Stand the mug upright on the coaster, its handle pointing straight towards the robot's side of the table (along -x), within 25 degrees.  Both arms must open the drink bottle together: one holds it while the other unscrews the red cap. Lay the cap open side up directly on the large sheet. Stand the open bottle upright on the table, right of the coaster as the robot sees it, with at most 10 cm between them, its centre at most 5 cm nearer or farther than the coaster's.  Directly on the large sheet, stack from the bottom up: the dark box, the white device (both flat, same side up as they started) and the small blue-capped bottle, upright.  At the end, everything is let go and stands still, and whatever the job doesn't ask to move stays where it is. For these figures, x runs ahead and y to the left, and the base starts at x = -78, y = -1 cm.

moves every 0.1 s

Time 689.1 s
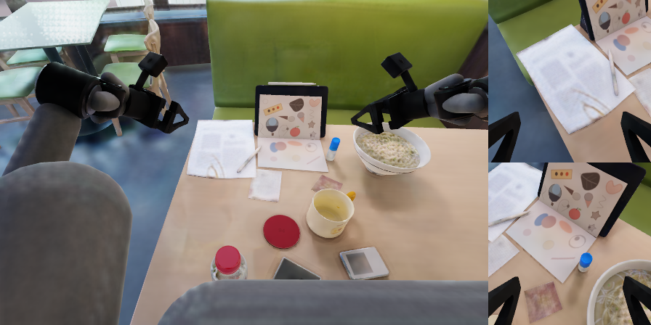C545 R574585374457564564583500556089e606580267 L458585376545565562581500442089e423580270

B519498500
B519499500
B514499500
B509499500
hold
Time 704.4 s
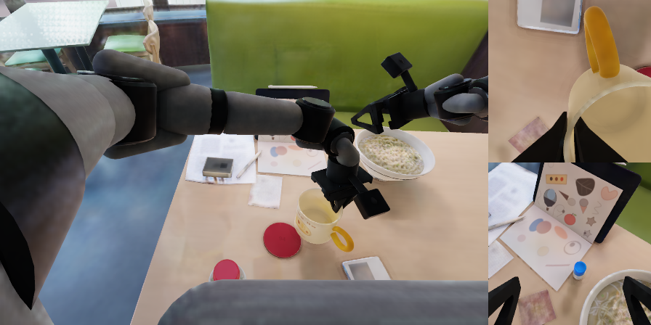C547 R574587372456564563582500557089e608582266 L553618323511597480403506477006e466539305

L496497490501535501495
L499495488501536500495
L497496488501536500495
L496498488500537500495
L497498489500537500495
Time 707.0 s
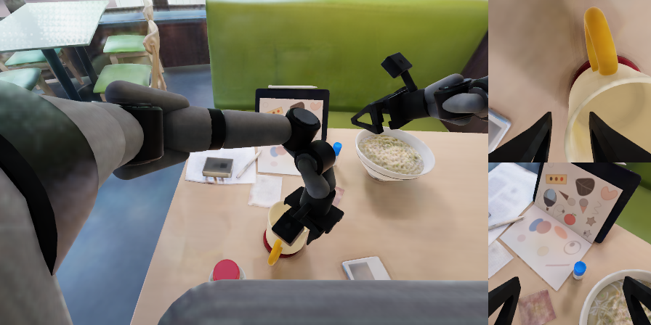C547 R574587372456564563582500557089e608582266 L533627311490598482429506570033e465548305

hold
hold
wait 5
R500503493499495500500 L501487502
R501507486499490500500 L502475505
R503513479498486499500 L503469507
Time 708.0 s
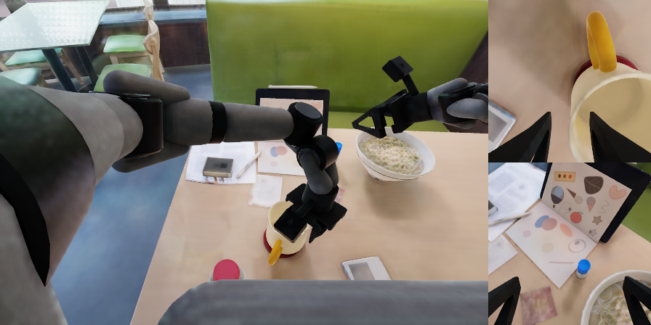C547 R574589370451564559577500564089e610581262 L534622311490598481428507569034e466544305

R503515476498485498500 L502470508
R502521465498480498500 L499476506
R503525457497476498500 L496480505
R505535445496474497500 L491483503
R505540438496473498500 L486483503
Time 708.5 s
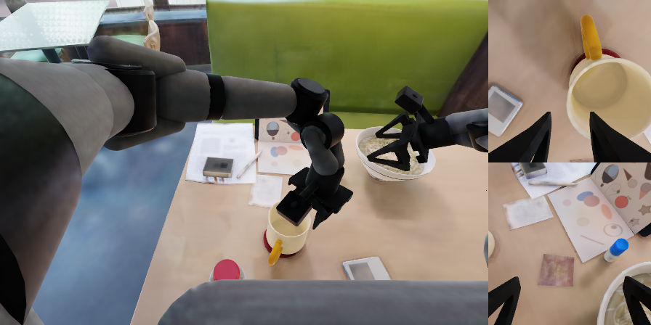C547 R576598351434566537547497588089e616578245 L533613313491598481428506569034e465536305

R506543435496475499500e498504454 L482483503
R507543435496476500500e495505457 L481483503
R510541437497479500500 L479483503
R510540437497481502500 L478483503
R511538438498482504500 L478483503
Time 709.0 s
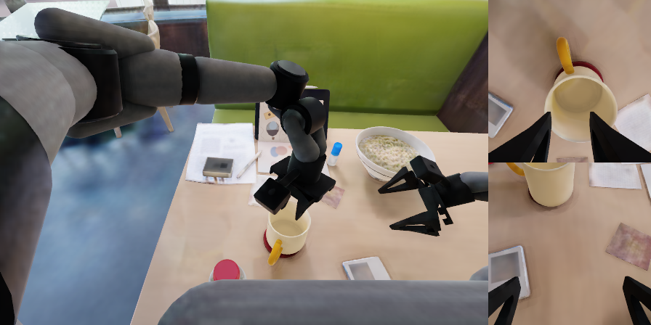C547 R579617320424565507508499600089e613582225 L524606314490598482428505570034e458530303

R513537438498482504500 L478483502
R511529449498484503500e497495481 L482485501
R509522460498486502500e504490491 L486487501
R505510478499490501500 L493491500
R502503492499496500500 L498494500
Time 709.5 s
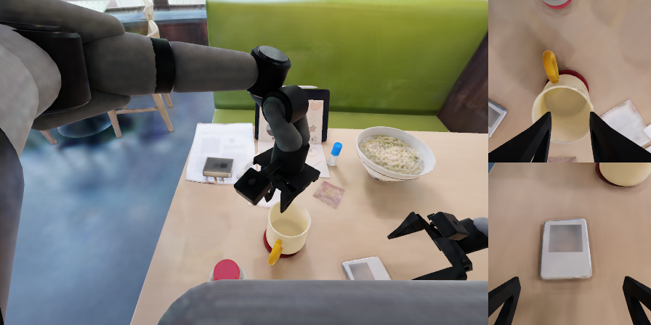C547 R584629301422562490487499599089e611582217 L517602315489598483428505569034e453525300

R500499498 L500496499
R500499498 L500496499
R500500498 L500496499
R500500498 L500496499
L500497500
hold
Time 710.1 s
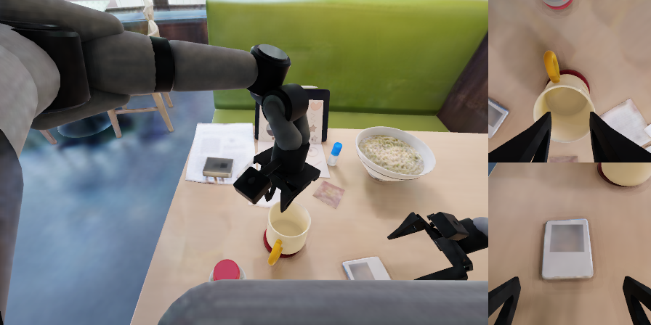C547 R584629300422562489486500599089e611582217 L517601315490598482428505570034e453525300

hold
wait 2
R490509497500499500500
R479518494500498500500
R472525493
R469524496
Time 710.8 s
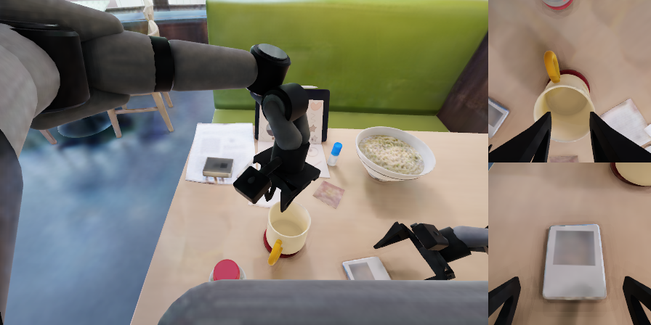C547 R576636298423562486483501599089e611582217 L517601315490598482429505570034e453525300

R476518498e503497502
R482512500501501500500e504497503
R488508501
R490506501
R495503504501502500460
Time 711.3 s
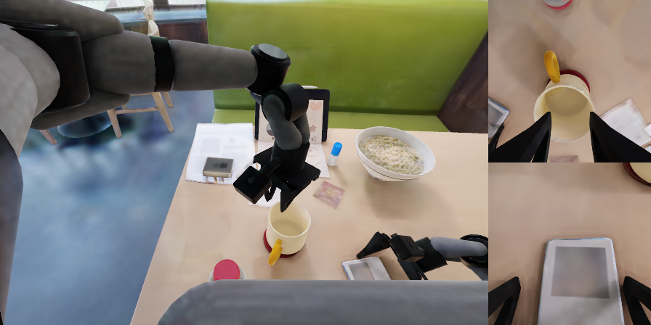C547 R569642296423562485482502598082e611582217 L517601315490598482429505570034e453525300

R497501503501501501460
R498500502501501500460
R499500502501501500460
R499500503501501500460
R500500503501502500460
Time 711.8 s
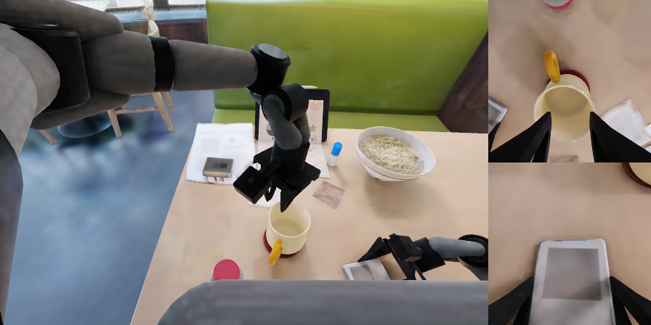C547 R569642296423562485482501598063e611582218 L517601315490598482429505570034e453525300

R499501502
R499500502
hold
hold
hold
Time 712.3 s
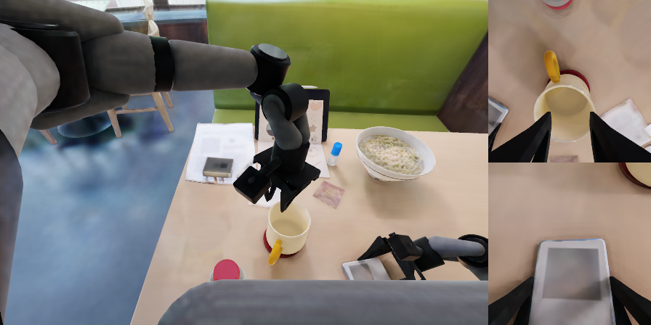C547 R569642296422562486483500599063e611582217 L517601315490598482429505570034e453525300

hold
R500488501
R500477501
R500470506
R500471508498501501490
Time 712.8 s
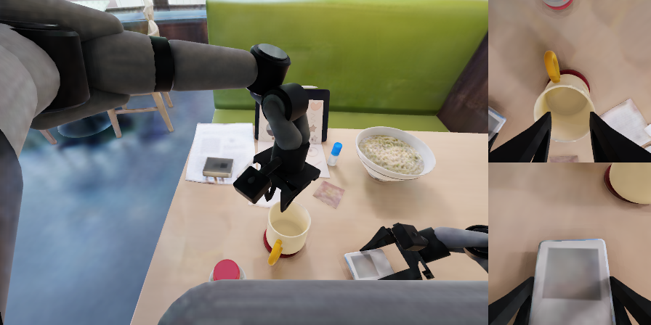C547 R568634299422562489486499599063e612581218 L517601315490598482429505570034e453525300

R494477529498504501490
R489481549499506500490
R481485559501506500490
R478486561502506499490
R475490554501505499490
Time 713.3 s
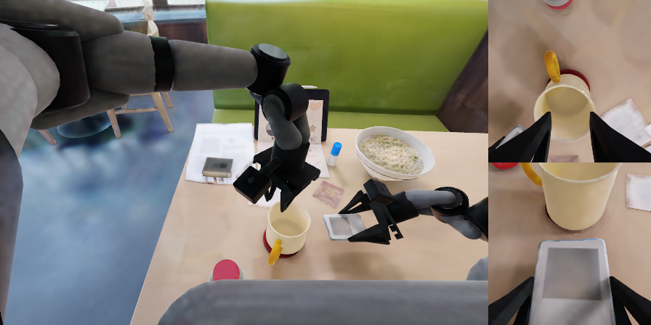C547 R558629321420560495496502600063e617578237 L517601315490598482429505570034e453525300

R475490552502505498490
R468489553502505498490
R458487556503505500490
R448487552503504502490
R445488548503504502490
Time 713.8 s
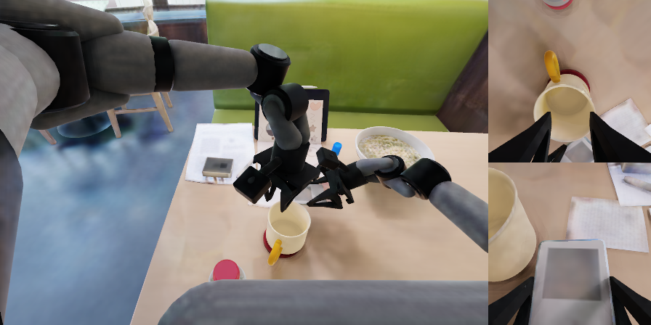C547 R538629344422563502503501600063e609583259 L517601315490598482429505570034e453525300

R440489540502503502490
R438490535501503502490
R435490529501502502490
R433491524
R442491520501502502490
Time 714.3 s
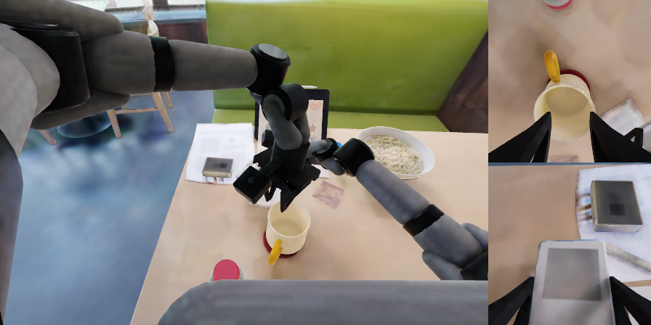C547 R508628358422562506508500600063e591590275 L517601315490598482429505570034e453525300

R452490519501503502490
R475493512
R490495504e496496507
R500498501e502495503
hold
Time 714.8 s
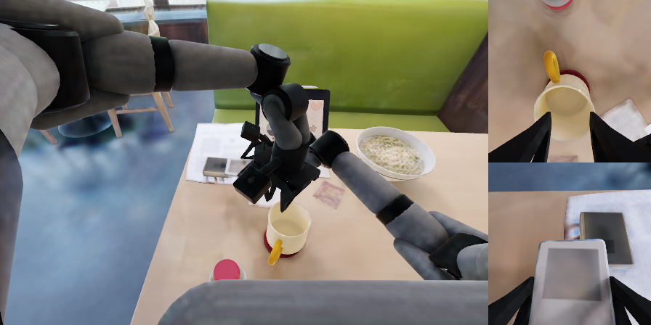C547 R498625362422561509510499599063e583591281 L517601315490598482429505570034e453525300

R502501500
hold
hold
hold
hold
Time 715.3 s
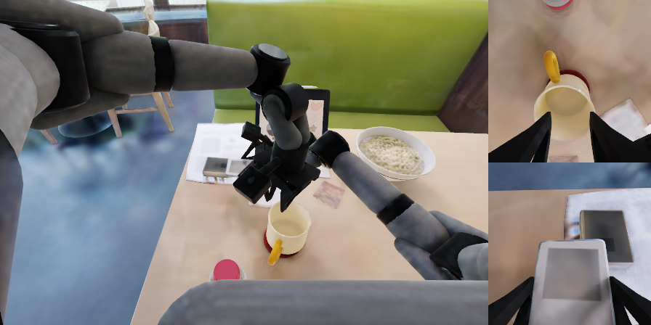C547 R499626362422561509510499599063e582590282 L517601315490598482429505570034e453525300

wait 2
R486502510
R472505522
R458503528
R452498530502498502490
R461501524
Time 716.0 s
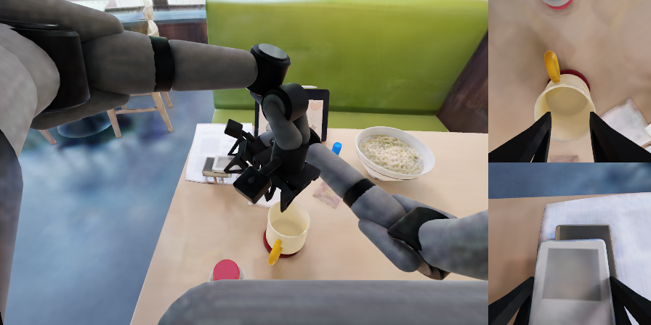C547 R488631372423563507511502599063e570588290 L517601315490598482429505570034e453525300

R471503517
R484505511
R492505509
R495503505
R496501503
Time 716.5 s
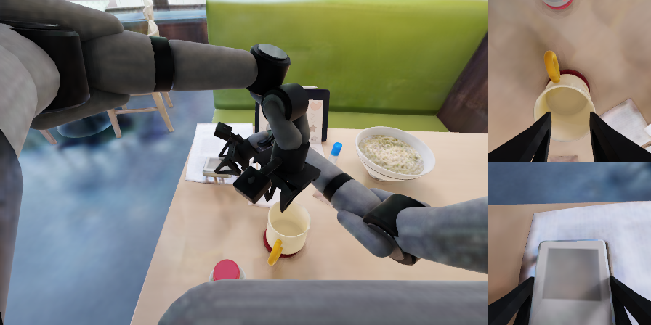C547 R480636375422562506509501600063e561585294 L517601315490598482429505570034e453525300

R497498503
R498498503
R498498503500501501518
R499498503500501501518
R499497502501501500516
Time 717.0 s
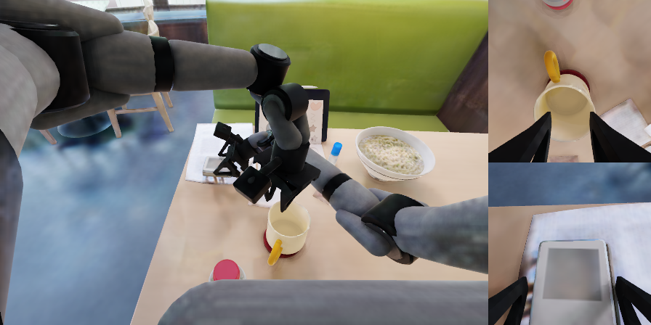C547 R480636376422562506509501600077e560585294 L517601315490598482429505570034e453525300

R499497502
hold
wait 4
R499498500
hold
hold
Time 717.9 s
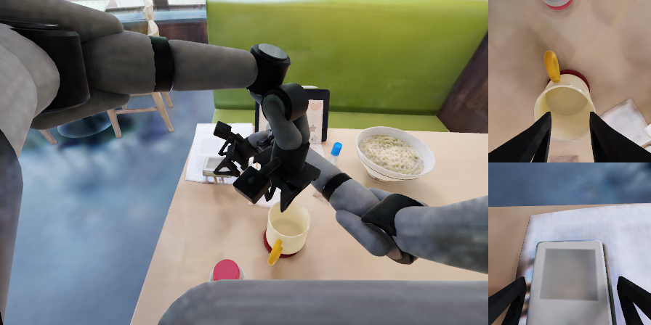C547 R480636376422562508510500600079e560585294 L517601315490598482429505570034e453525300

hold
hold
R502489500 L497494495501499499528
R505478500 L493489489502499498528
R508481499 L490484487503498498516
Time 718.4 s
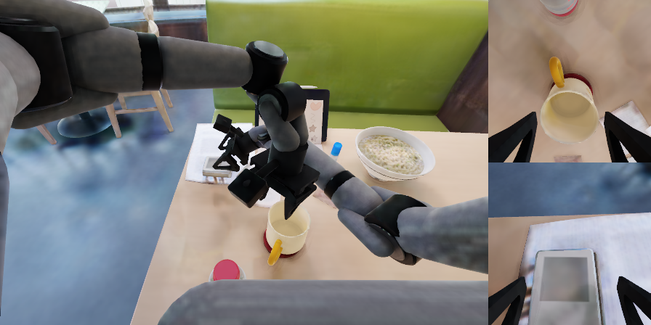C547 R480630378421561510512498599079e562585294 L515599311492598483429506570060e448523297

R508492497 L488482488504498499500
R505495495 L479476475506497498500
R504492495 L471471461506496496500
R503487496 L462474455507495496500
R503485495 L458481455509494497500
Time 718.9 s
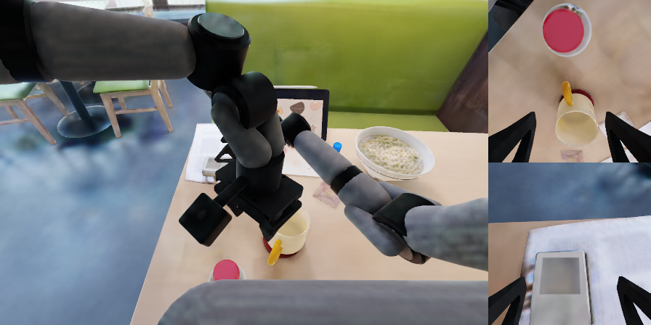C547 R482623379422561512513498599079e564584294 L503586293498600492427504568061e432512278

R502488494498497500500 L464485459508495498500
R502491494498497500500 L471487468507495498500
R503497494497498499500 L484492486504496499500
R503501495497498499500 L493497498502497500500e499492484
R501502495498498500500 Le503495497
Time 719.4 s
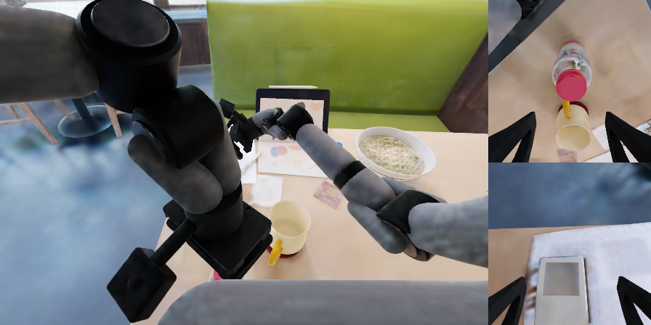C547 R482619379422561511513498599079e566583295 L494582281501600498424502565061e422506256

R501502494 L499500502
R501503495 L499500503
R502503495 L500500502
R501503496
R501502497
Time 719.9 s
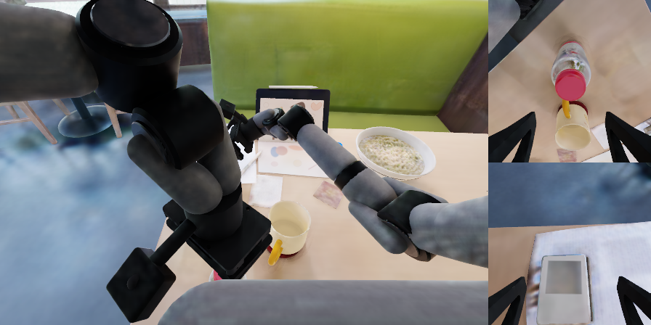C547 R483620378422561510512499599079e566583295 L494582281501600499424501565061e422506256

R500500498
hold
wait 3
L502516502
L503532503
L505537498
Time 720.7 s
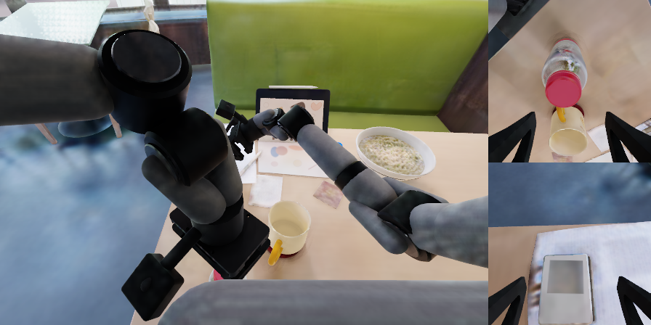C547 R483620377422562509511499599079e566583295 L494590284500600501424499565061e422509260

L505534496
L504526497e505506513
L502518497e506499508
L501505502501501500460
L501500502500501500460
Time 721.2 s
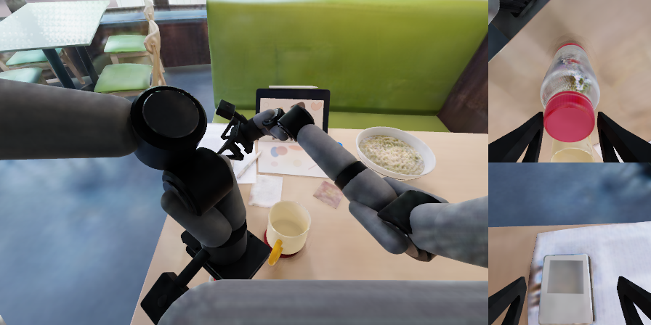C547 R483620377422562509511499599079e566583295 L496600283501600499424501565044e423513265

L500500499499500500460
L500499499500500500460
L500499499500500500460
L500499499499500500460
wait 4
R517500495500499501511 L500493500
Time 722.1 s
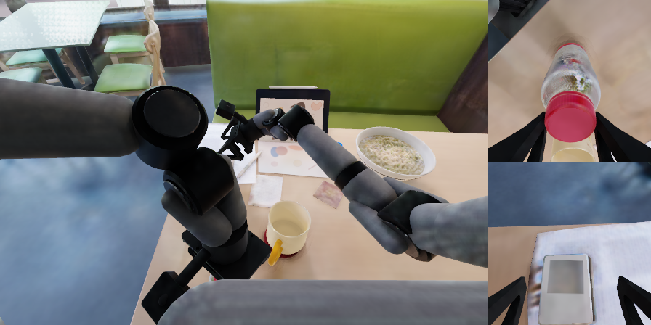C547 R483620377421561509510499599081e568583294 L496600283501600499424501565041e423512265

R534501490500499502511 L500487500
R549505491500500500506 L505480498
R556507493499500498500 L509477495e509478493
R563502490 L530478492501502500490e521477513
R569500487501499500500 L550479490501503500490
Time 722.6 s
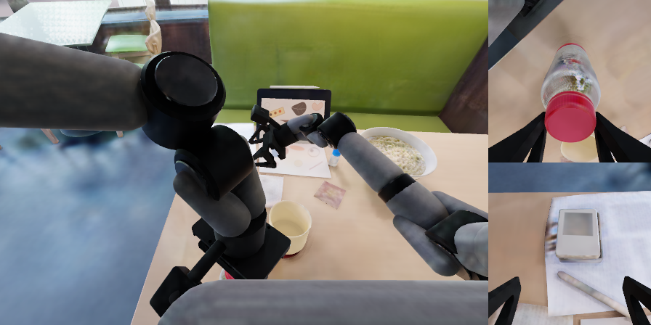C547 R504620372421561506508500600089e582585287 L501592281501600498424502564041e427506265

R573505480500499501500 L564484497501504500490
R572508475500500502500 L569488505501504500490
R566506468500499504500 L570493516501504500490
R562505465500499505500 L568495520500504500490e564503544
R559506461500499507500 L562499531500503500490e560510536
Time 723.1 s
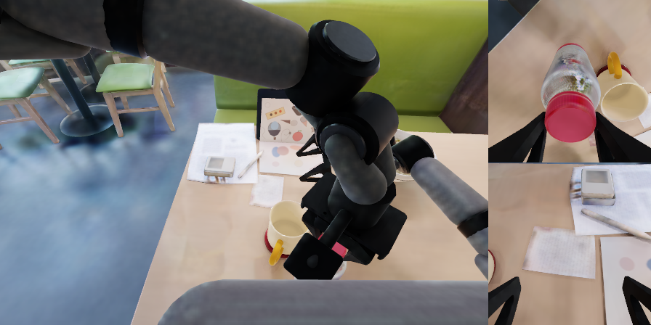C547 R538620359417555505505500600089e603585269 L533587287501600499426502567041e452505290

R557507457499499510500 L558500538500503501490
R553508450499499512500 L549505544499503500490
R550508446499499514500 L541511546498503500490
R543508446499498516500 L526517539
R538508448499498516500e509494465 L517520532
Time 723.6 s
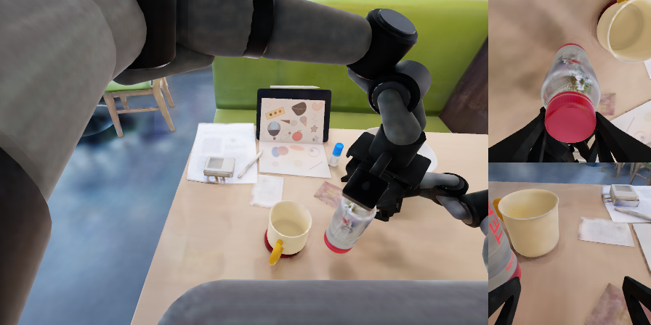C547 R564620333404529501501499600089e612585244 L556591314500600500426500568041e477516302

R533507455498500515500e509490472 L508520513
R530505460499499513500 L506518503
R525503471500499510500 L503513497
R520502479500500507500e505492493 L502511495
R511500491500501504500e506490499 L501506497
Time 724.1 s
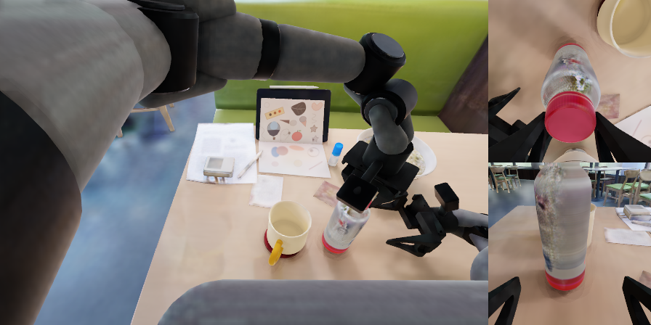C547 R576621318400510500500500600089e614583236 L557598317500600499428501569041e479522304

R505501497 L501502497
L501500497
L501500498
L501500498
L501500498
hold
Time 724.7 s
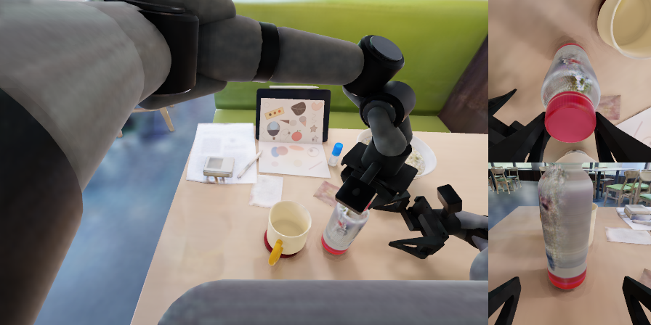C547 R577622317400509500500500600089e615582236 L557599317500600499428501569041e479523304

hold
R485501498
R471502496
R454502496
R448505497e503495498
R455504499e502496502
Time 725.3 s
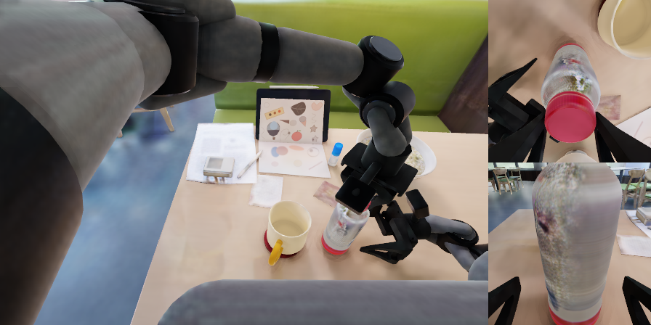C547 R559624314400509498498502600089e615582234 L557599317500600499428501569041e479523304

R468502502
R479498506502503500500
R482496507502503501500
R490499505501503500460
R495497506501502500460
